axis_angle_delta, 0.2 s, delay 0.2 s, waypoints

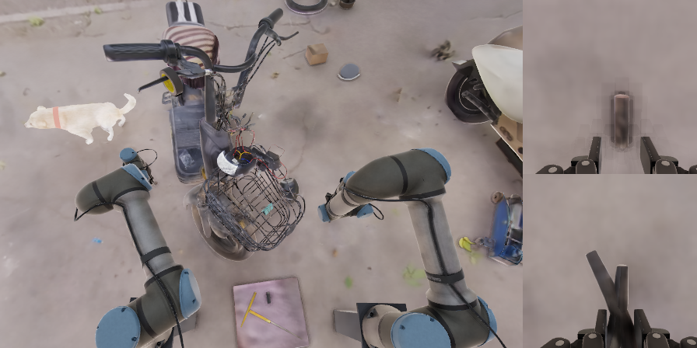R 532 -353 138, -7 2 -100, -51 -86 2, 26. L 704 676 46, -1 0 -100, 89 45 0, 37. Camera 77 21 1467, 43 1 -90, 2 -100 0

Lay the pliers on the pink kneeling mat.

right position: -14.6 4.8 6.8; rotation: 0.05 0.09 0.99 17.9; gripper: 0.0
left position: 0.0 0.0 0.0; rotation: 0.01 0.09 1.00 0.8; gripper: 3.6
